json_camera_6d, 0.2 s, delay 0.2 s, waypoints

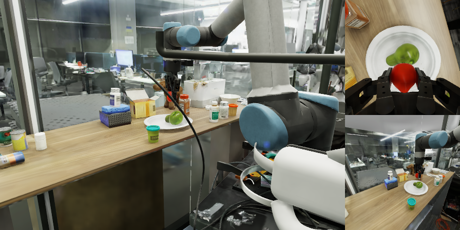R -1 -84 1077, 0 96 27, 36 26 -90, 37. Camera 343, 0 -96 -27
{"arm": {"position": [-0.001, -0.084, 1.077], "rotation": [0.934, -0.097, 0.344, 0.357, 0.255, -0.898], "gripper": 0.037}}

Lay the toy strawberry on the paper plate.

{"arm": {"position": [-0.054, -0.044, 1.069], "rotation": [0.917, -0.115, 0.381, 0.398, 0.248, -0.883], "gripper": 0.000}}
